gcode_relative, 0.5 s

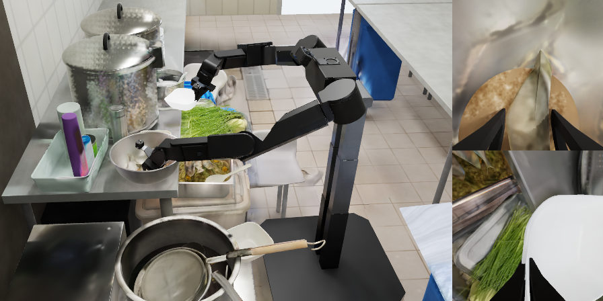R 470 -363 129, 39 0 -92, 80 -49 34, 3. L 687 9 20, 45 -36 -82, -53 -84 8, 46. Camera 553 1565 1164, -9 -82 -56, -99 11 0

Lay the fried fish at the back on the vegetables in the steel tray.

T1 G91 G1 X0.0 Y0.0 Z0.0 A0.0 B0.0 C0.0 S0.0
T2 G91 G1 X1.1 Y-0.5 Z2.7 A0.1 B0.2 C0.2 S41.0
